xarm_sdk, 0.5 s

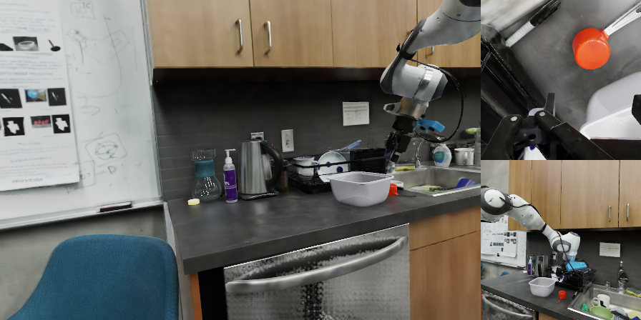R 596 -224 130, 23 28 -93, -82 57 -3, 80. Camera -109 665 282, 92 -37 -11, -38 -92 -8
arm.set_servo_cartesian([596.1, -224.3, 130.1, -178.1, 21.5, -124.4])
arm.set_gripper_position(764)

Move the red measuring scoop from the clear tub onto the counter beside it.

arm.set_servo_cartesian([586.1, -223.8, 134.1, -179.8, 20.0, -125.3])
arm.set_gripper_position(765)
